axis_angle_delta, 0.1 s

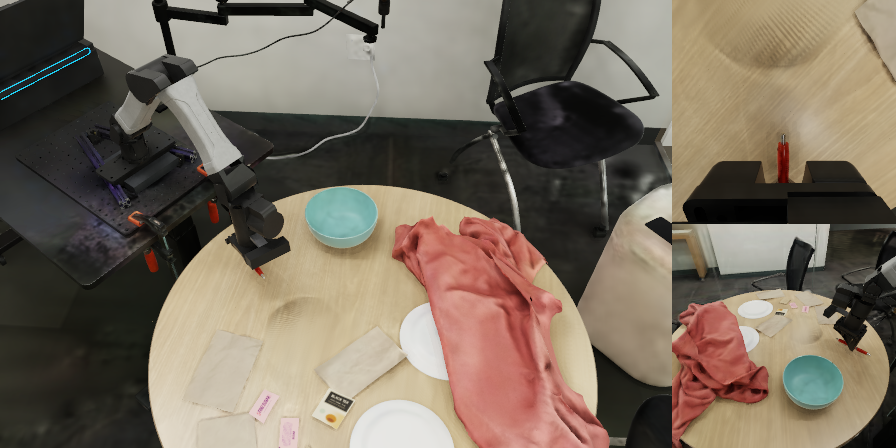R 394 -23 26, 16 -6 -99, -31 -95 0, 9. Camera 1086 -581 1070, -42 54 -73, 79 61 -1

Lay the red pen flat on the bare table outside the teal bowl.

position: -0.1 -0.3 -1.0; rotation: 0.17 -0.87 0.47 0.3; gripper: 0.0
